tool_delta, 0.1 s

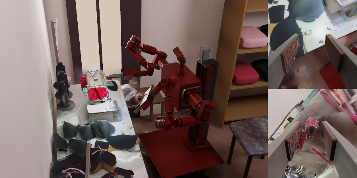R -173 1304 2127, -98 0 -19, -14 71 70, 29. L 19 1320 1737, -55 82 14, 24 -1 97, 39. Base. Head -11 31. Camera 1521, 0 55 83, 100 0 0

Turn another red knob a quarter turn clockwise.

R501500495500500501499 L500500500500500500499 B500500500 E501499
